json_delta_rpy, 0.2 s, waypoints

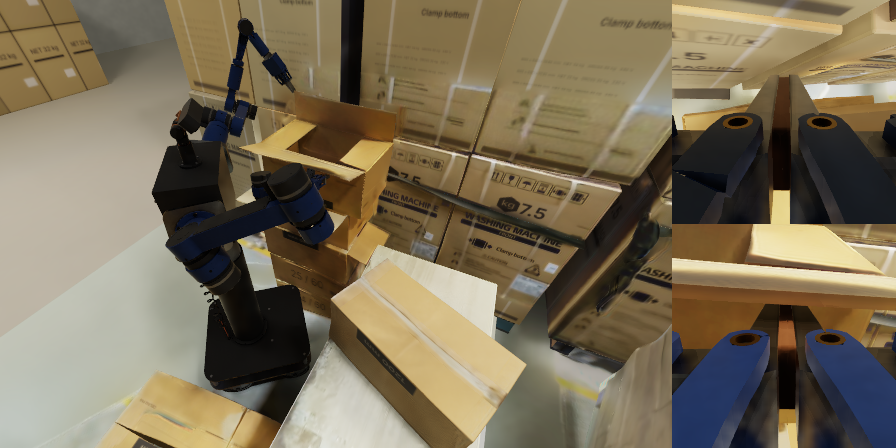R 404 44 502, 73 65 -21, 68 -72 12, 0. L 370 684 633, 55 -3 -83, 61 -66 43, 0. Camera 195 -957 1150, 18 73 -66, 97 -24 0

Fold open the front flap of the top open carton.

{"right": {"position": {"x": 3.0, "y": 3.4, "z": 6.7}, "rotation": {"roll": 0.3, "pitch": -0.6, "yaw": 0.5}}, "left": {"position": {"x": 10.1, "y": -6.4, "z": -2.8}, "rotation": {"roll": 0.5, "pitch": 2.0, "yaw": -0.5}}}
